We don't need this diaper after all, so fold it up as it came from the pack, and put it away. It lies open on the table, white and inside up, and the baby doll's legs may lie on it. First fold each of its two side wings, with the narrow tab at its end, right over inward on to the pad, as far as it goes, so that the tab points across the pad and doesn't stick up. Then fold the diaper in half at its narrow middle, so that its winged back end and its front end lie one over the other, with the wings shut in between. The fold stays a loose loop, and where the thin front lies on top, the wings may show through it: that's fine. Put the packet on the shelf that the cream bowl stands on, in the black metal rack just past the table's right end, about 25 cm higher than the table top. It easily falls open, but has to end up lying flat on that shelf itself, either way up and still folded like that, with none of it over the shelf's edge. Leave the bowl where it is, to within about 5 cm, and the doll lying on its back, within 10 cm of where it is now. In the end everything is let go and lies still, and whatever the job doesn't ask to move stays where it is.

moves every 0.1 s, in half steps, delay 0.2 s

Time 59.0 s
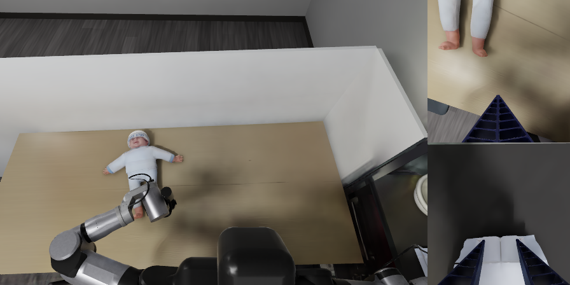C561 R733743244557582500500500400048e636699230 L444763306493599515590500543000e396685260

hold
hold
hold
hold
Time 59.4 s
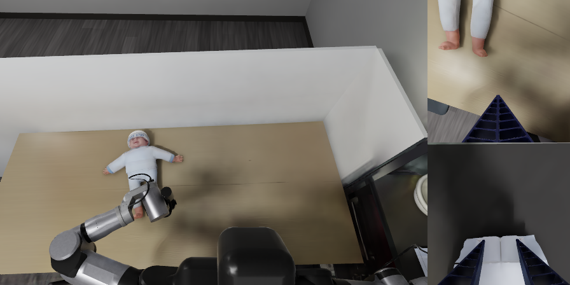C561 R733743244557582500500500400048e636699230 L444763306493599515590500543000e396685260

hold
hold
hold
hold
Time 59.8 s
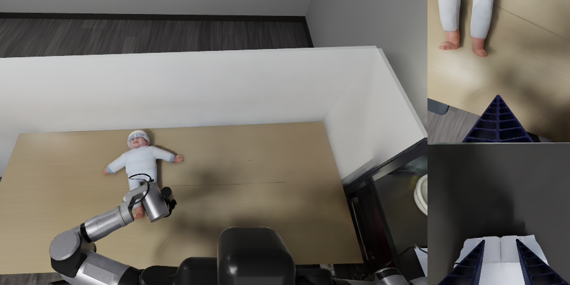C561 R733743244557582500500500400048e636699230 L444763306493599515590500543000e396685260

hold
hold
hold
hold
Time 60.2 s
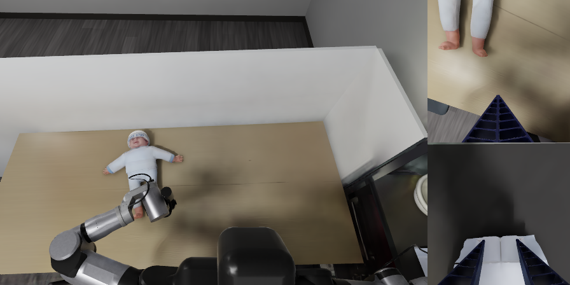C561 R733743244557582500500500400048e636699230 L444763306493599515590500543000e396685260

hold
hold
hold
hold
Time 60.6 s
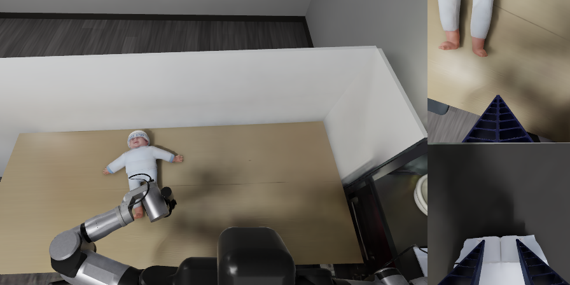C561 R733743244557582500500500400048e636699230 L444763306493599515590500543000e396685260

hold
hold
hold
hold
